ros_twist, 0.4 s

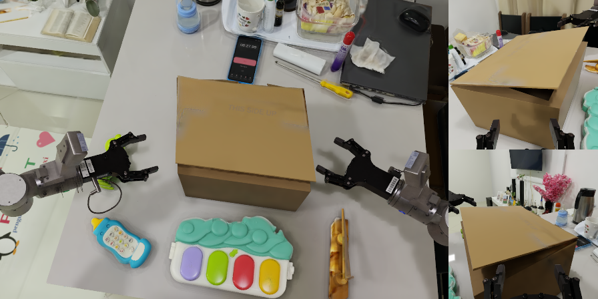R 484 -204 212, 45 88 -11, 89 -46 0, 70. L 437 184 202, 52 -81 -29, -85 -52 -9, 69. Camera 161 -24 927, 39 6 -92, 14 -99 0

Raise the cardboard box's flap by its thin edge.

right_twist: {linear: {x: -0.009, y: 0.075, z: 0.026}, angular: {x: 0.00, y: 0.00, z: -0.01}}
right_gripper: {position: 0.070}
left_twist: {linear: {x: -0.120, y: 0.057, z: -0.077}, angular: {x: 0.90, y: 0.11, z: -0.65}}
left_gripper: {position: 0.070}
